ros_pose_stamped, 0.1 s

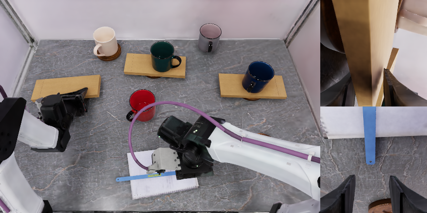R 168 -126 59, 0 -2 -100, 99 11 0, 36. L 442 279 32, 91 6 -41, 40 3 91, 25. Camera 1 -5 718, 49 0 -87, 0 -100 -1
right_pose: {position: {x: 0.1678, y: -0.1257, z: 0.0590}, orientation: {x: 0.668, y: 0.744, z: -0.009, w: 0.007}}
right_gripper: {position: 0.0357}
left_pose: {position: {x: 0.4420, y: 0.2794, z: 0.0318}, orientation: {x: 0.572, y: 0.613, z: 0.396, w: 0.375}}
left_gripper: {position: 0.0253}

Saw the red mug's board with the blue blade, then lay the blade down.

right_pose: {position: {x: 0.1678, y: -0.1257, z: 0.0589}, orientation: {x: 0.668, y: 0.744, z: -0.009, w: 0.007}}
left_pose: {position: {x: 0.4454, y: 0.2825, z: 0.0350}, orientation: {x: 0.560, y: 0.598, z: 0.419, w: 0.392}}
left_gripper: {position: 0.0305}
